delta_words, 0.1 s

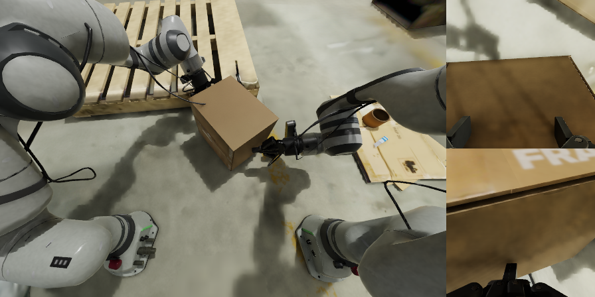R 132 564 245, -95 30 2, 29 93 -24, 0. L -63 568 493, 38 85 -36, 79 -10 60, 88. Camera 701, -1 91 41, 100 1 0

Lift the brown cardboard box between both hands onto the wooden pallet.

R left 4 away 5 tipaway 0 L right 3 near 5 tipaway 0
